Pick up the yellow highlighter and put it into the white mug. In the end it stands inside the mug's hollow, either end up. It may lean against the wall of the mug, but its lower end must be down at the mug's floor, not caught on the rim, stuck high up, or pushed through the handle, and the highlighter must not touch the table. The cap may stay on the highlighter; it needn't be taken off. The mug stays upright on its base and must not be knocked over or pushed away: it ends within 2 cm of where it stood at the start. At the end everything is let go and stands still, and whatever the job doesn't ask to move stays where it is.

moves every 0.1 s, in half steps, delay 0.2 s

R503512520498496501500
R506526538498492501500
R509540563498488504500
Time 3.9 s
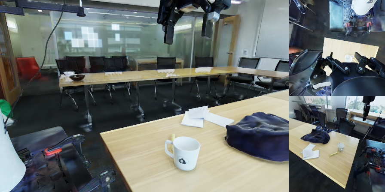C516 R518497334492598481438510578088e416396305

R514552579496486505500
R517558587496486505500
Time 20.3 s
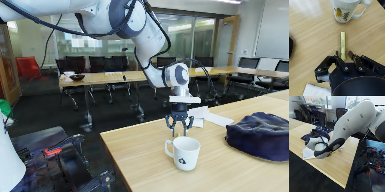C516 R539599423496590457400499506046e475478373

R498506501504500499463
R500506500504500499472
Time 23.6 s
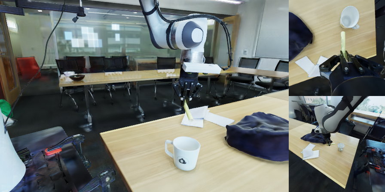C516 R541553418493600505402494483016e474425344

R447458385535478504490
R447490395530480500490
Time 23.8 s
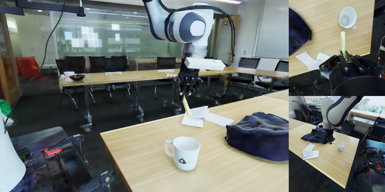C516 R538546410489598518403494476016e470417334

R452502429520486500490
R458516454517488500490
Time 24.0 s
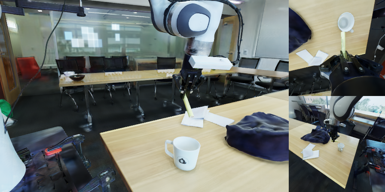C516 R536546401488596526404495472016e469413328

R466518475516488501490
R472518486516488501490
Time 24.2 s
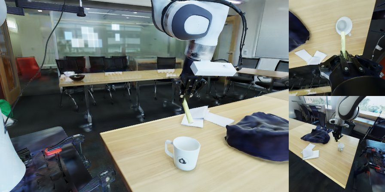C516 R534548397487595529405496470016e468413325

R479518488514490499490
R484516492513490500490
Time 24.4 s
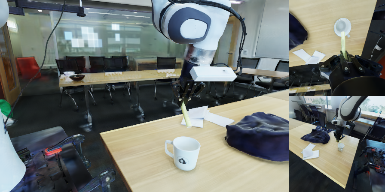C516 R532549395486594531405496468016e468413323

R488516497513492500490
R490514500511492502490
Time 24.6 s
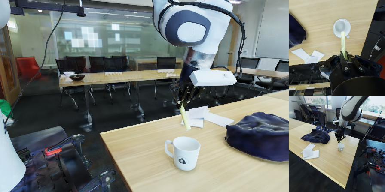C516 R531551393485593534406497466016e469413322

R492512503510494500490
R492512506510494500490
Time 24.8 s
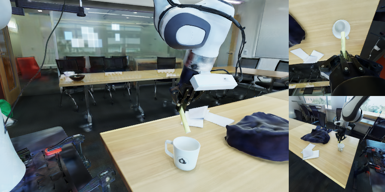C516 R531552392485592535406498466016e470413321

R492512506510494500490
R492508509508494501490
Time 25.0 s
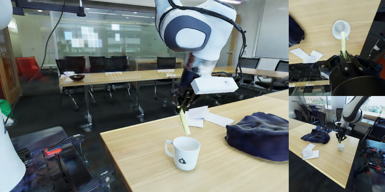C516 R531554391484592537406498465016e471414320

R493502510506496501490
R495498514506496501490
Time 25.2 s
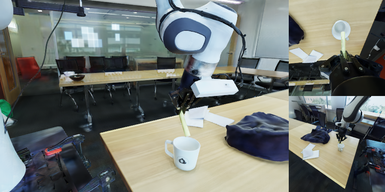C516 R531555390484591538407498464016e472414319

R496494515
R496494515
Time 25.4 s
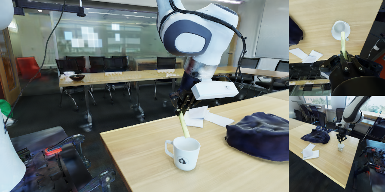C516 R531555390483591538407498464016e472415319

R496494515
R497496512
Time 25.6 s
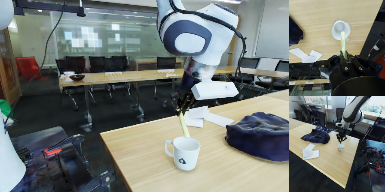C516 R530555390483591538407498463016e472415318

R499498508
hold
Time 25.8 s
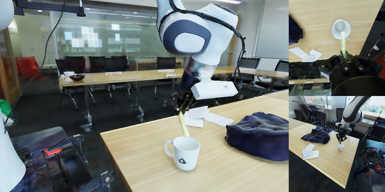C516 R530555391483590539407499463016e472415318

hold
hold
